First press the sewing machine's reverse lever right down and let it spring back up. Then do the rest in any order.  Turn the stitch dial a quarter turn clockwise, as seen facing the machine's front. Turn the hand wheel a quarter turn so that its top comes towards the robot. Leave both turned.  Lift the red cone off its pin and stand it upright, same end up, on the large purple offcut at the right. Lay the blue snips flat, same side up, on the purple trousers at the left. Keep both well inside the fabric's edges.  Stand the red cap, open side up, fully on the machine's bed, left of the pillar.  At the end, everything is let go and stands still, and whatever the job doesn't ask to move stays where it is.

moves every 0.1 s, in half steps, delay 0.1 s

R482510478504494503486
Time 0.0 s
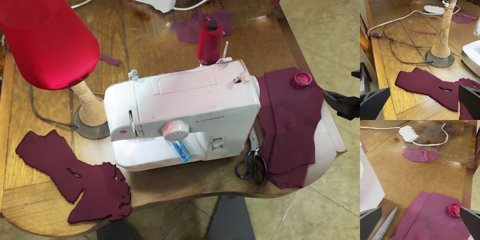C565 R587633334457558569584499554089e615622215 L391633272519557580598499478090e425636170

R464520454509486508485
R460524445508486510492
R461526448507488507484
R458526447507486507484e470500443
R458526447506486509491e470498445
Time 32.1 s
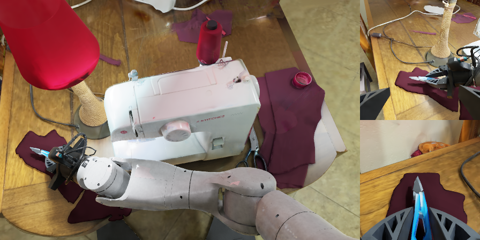C565 R405691312419544539543499590019e533645274 L391633272519557580598499478090e425636170

R496496501
R498496500
R498496500
R498496500
R498496500
R498496500
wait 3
R500506502
R499514504
R501520504
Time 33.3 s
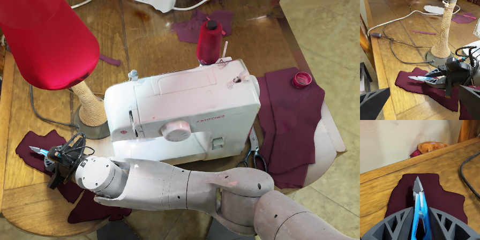C565 R404692313419544539544500590019e532645273 L391633272519557580598499478090e425636170

R502516502
R500512500
R500512498
R501514496
R501516496
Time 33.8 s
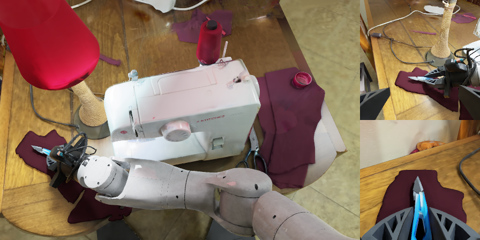C565 R404694314419544540544499590019e531645273 L391633272519557580598499478090e425636170

R501516496
R501512496
R501508496
R501508496
R501508496
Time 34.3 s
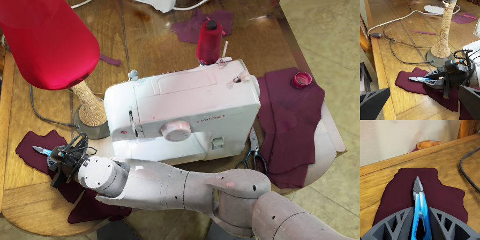C565 R404695314419543540544499590019e531645273 L391633272519557580598499478090e425636170

R503508496
R503506496
R501506496
R503506496
R502504498
R500504498498500500523
R502504498498500500523
R502502500498502500517
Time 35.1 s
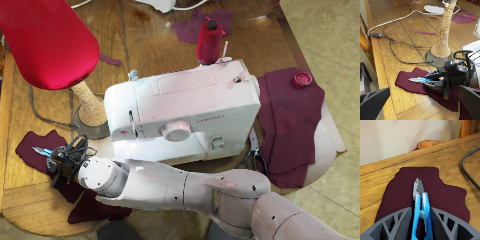C565 R404696313419544539543500590037e531645273 L391633272519557580598499478090e425636170

hold
hold
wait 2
R511458496
R520418490
R534420480503496507500
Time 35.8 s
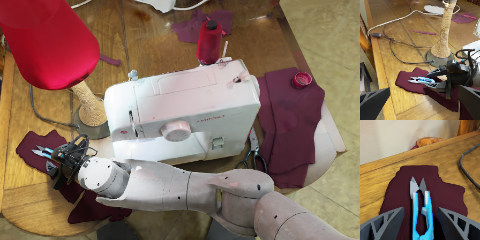C565 R407690312420546539544500590039e535646273 L391633272519557580598499478090e425636170

R548446473505496507500
R536482483
R533484478501498504500
R547478470501496504500
R560480465501496504500
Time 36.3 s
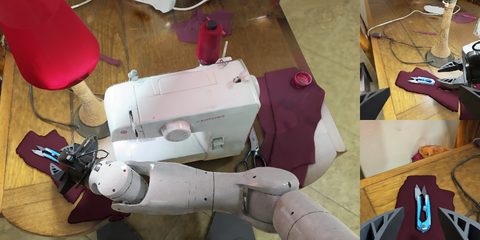C565 R418682306418542538542500591039e549648274 L391633272519557580598499478090e425636170

R558478465503496505500
R556480464503496505500
R556478464
R558478465501496504500
R558476465503496505500
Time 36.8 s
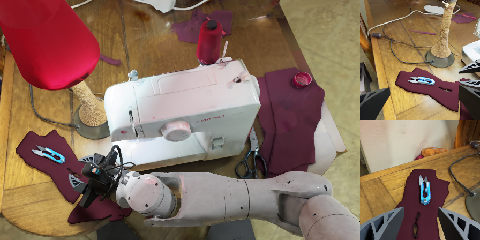C565 R433677297415539537540500592039e566648272 L391633272519557580598499478090e425636170

R561480469503496505500
R561480469501496504500
R565486478501498504500
R567484481e570470496
R570490485502504502506e567468493
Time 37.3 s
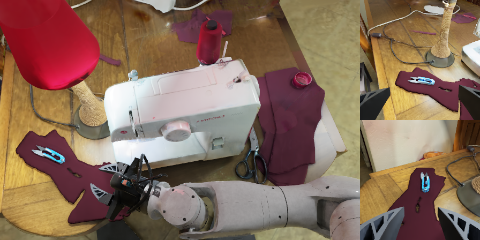C565 R450673291414536535538500592039e584644269 L391633272519557580598499478090e425636170

R569490493502508500506
R570494497500510500507
R569492501500510502500
R570496506500510500506
R570498508500510500505
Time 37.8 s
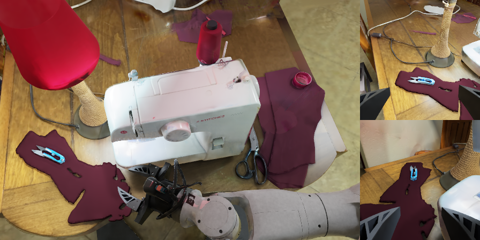C565 R468672291417536543546500589050e599636264 L391633272519557580598499478090e425636170

R569498510502510500506
R571496512502510500500
R571496510500510500506
R571496512500510500505
R569498512500510500507
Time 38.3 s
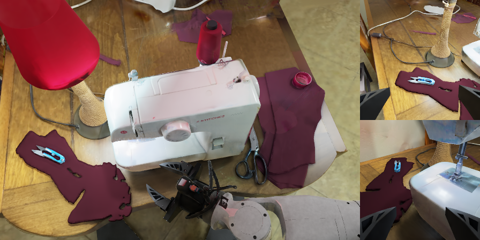C565 R486672293421536551554501584059e612624259 L391633272519557580598499478090e425636170

R569498512502510500505
R569496510502510500506
R571498510500508498500
R569500510500508498506
R570500508500510500505
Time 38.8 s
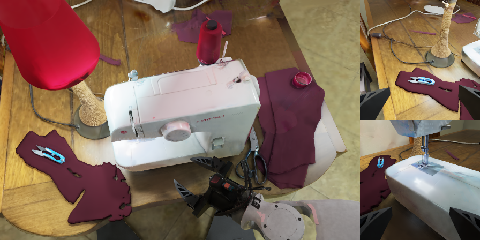C565 R504672296426535558562499579068e620609253 L391633272519557580598499478090e425636170

R570500506500510500506
R570500508500510500505
R569500510500510500506
R569502512498508498505
R570504516498508498507
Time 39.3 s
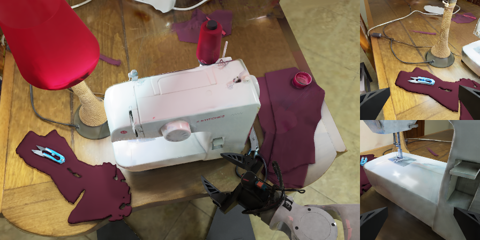C565 R522672299432536564568500573078e624595249 L391633272519557580598499478090e425636170

R570502518500510500505
R568504519500510500506
R567506523500510498505
R566506527500510498506
R563504531500510500500
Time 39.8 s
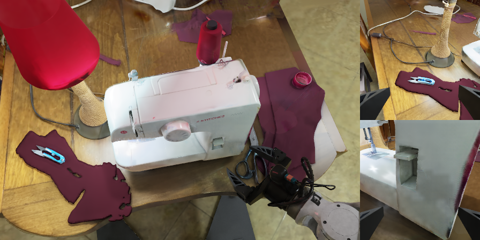C565 R540673305438536570575500566087e625585247 L391633272519557580598499478090e425636170

R562504535502510500500
R559504540504510501500
R557504544502512500500e503498486
R554504545502512498500e503502486
R552506547502510500500
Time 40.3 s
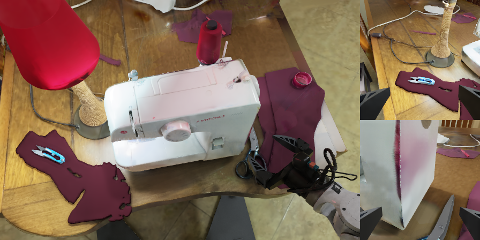C565 R555675315446536576582500557089e625583245 L391633272519557580598499478090e425636170

R550506549502510500500
R546504554504510501500
R542504555504508503500
R542506557504508501500
R540504557504510501500
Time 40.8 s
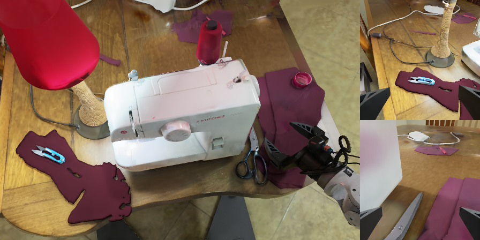C565 R569678327454536581587500549089e625585245 L391633272519557580598499478090e425636170

R540504557504510501500
R540506557504508501500
R540506557504508501500
R539506559502510500500
R539506559502510502500
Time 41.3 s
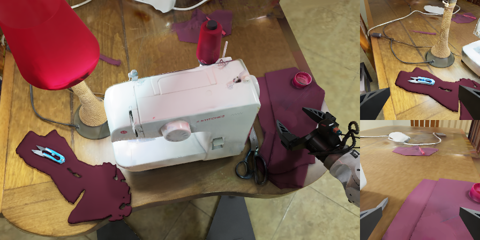C565 R580681341462535586591499541089e625590248 L391633272519557580598499478090e425636170

R539504559504510503500
R542506557504510501500
R540504557504508501500
R534504554502508500500
R530502547502508500500
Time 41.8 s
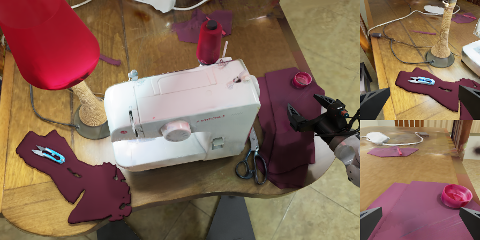C565 R592684355470534589595500532089e624596251 L391633272519557580598499478090e425636170

R521500537504504501500
R510498522
R506498520502502502500
R508498522502504502500
R508498522
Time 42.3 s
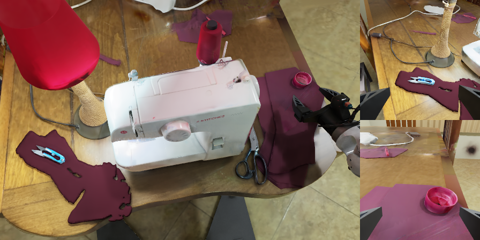C565 R597685360473534590596500528089e623600254 L391633272519557580598499478090e425636170

R507498518
R505496515
R504496513502502500500
R502496513
R500496512
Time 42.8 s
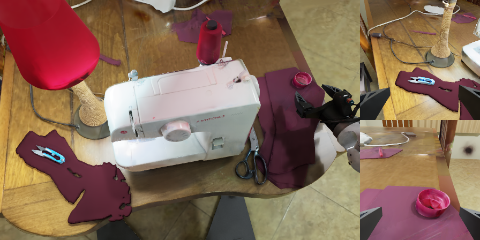C565 R599686363475534591596500527089e622601255 L391633272519557580598499478090e425636170

R502496513
R500496510502502500500
R498496508
R493494505
R493494505
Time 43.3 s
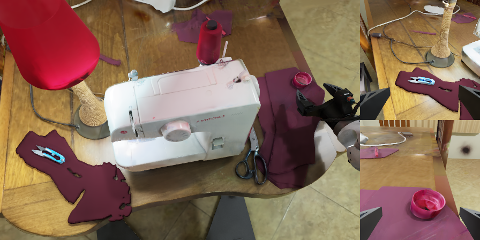C565 R600686364476534591597499525089e622602255 L391633272519557580598499478090e425636170

R493494505
R493494505
R495496503
hold
hold
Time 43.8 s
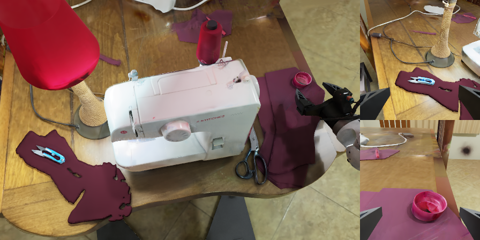C565 R600685365476533591597499526089e621603256 L391633272519557580598499478090e425636170

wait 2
R501514525500500500495
R501526545500500500495
R501522537
R504518529500502500493
R506520530500502500493
R503518527
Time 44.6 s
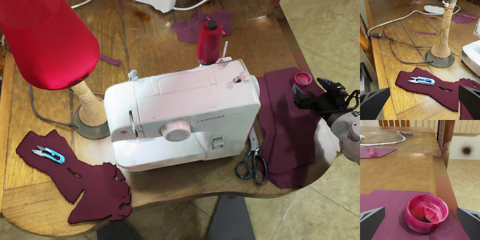C565 R600691374476533591597499526079e618610261 L391633272519557580598499478090e425636170

R504516523
R505510517
R502508513
R502510509
R500510508
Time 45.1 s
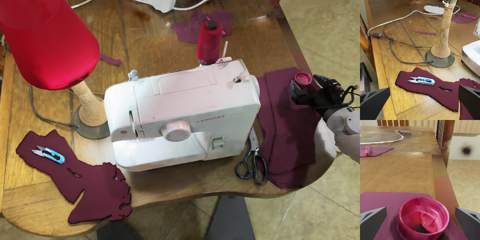C565 R599694378476533591597499526079e615614264 L391633272519557580598499478090e425636170

R503510507
R501508506
R501508506
R501508506
R501504504500502500460
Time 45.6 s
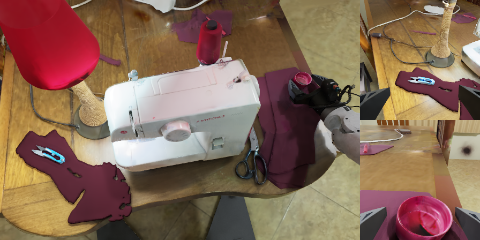C565 R599696380476533591597499526079e613616265 L391633272519557580598499478090e425636170

R502502502500502500460
R502500500500502502472
R502500500500500502486
R502502498500500500487
R504502499498500500487
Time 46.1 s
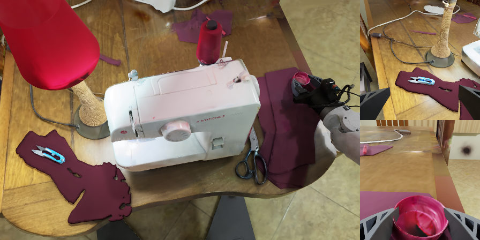C565 R599695380477532592597500525051e613617266 L391633272519557580598499478090e425636170

hold
hold
hold
hold
R494466487
R487432475500498500490
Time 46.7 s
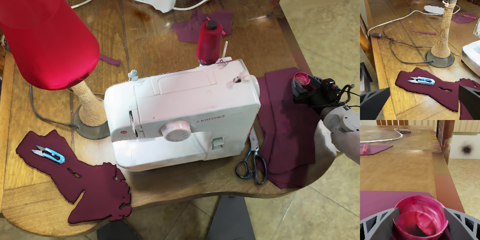C565 R599694379477533591597501525051e614614264 L391633272519557580598499478090e425636170

R476442458502492498490
R468472445502490500490
R462496435500490500490
R464500436498490500490
R464498436498490500490
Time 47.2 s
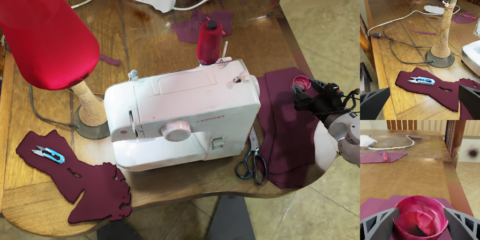C565 R591685366470532590595500532051e621604257 L391633272519557580598499478090e425636170

R468496437500490500490
R466496436498490500490
R466496436498490500490
R463496438500490500490
R466498436498490500490
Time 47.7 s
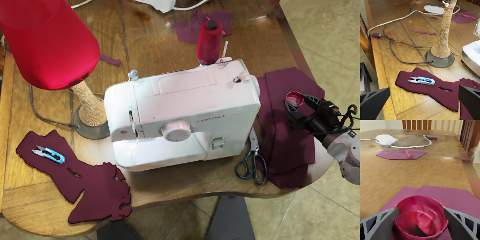C565 R582683351462532587591499541051e623597252 L391633272519557580598499478090e425636170

R466496436498490502490
R468496437500492500490
R466498436500492500490
R464498436498490502490
R466496436498490500490
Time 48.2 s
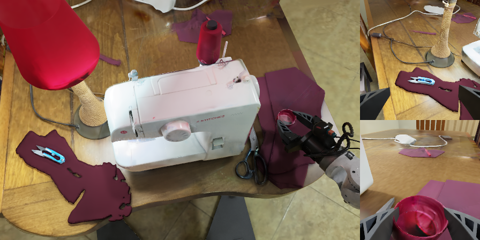C565 R573682335454532583587500548051e625592248 L391633272519557580598499478090e425636170

R466496436498490500490
R463496438498490500490
R465494440500492500490
R461494441500492502490
R456494442498490502490
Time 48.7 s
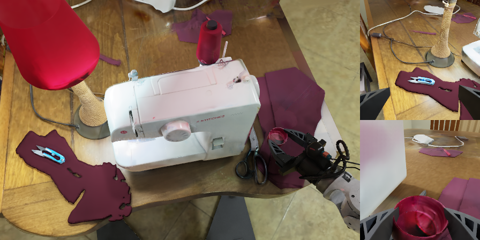C565 R563680320447532579583499556051e625588246 L391633272519557580598499478090e425636170

R452492446498490500490
R451492450500490500490
R446492455500490502490
R443492458498492502490
R436488463500494502490
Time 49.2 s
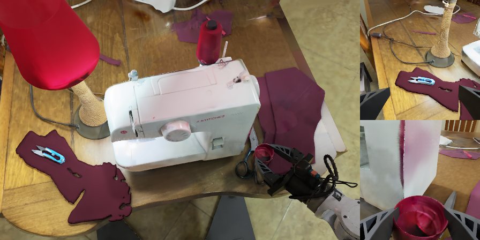C565 R551678308441533574578499563051e625587246 L391633272519557580598499478090e425636170

R435488467500494502490
R432488470499494504490
R432486474499494504490
R429486480500494502490
R428486484500494502490
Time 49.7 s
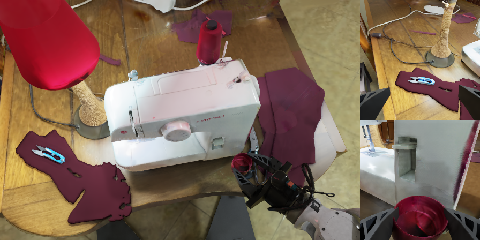C565 R534676301437533571574499567051e625592248 L391633272519557580598499478090e425636170

R427482488501492504490
R426480492501494504490
R428482492502494502490
R425480489501494504490
R427480496501494504490
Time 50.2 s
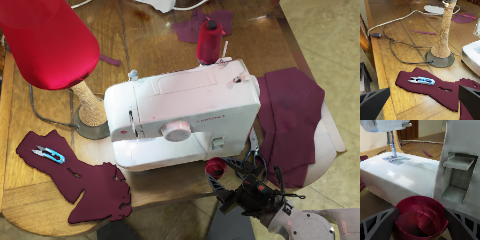C565 R517673298433532567571500571051e622603253 L391633272519557580598499478090e425636170

R425480499502492502490e475544542
R430486513504500503490e467552553
R429490517503504505490
R434498526501510504490
R437498539503516505490
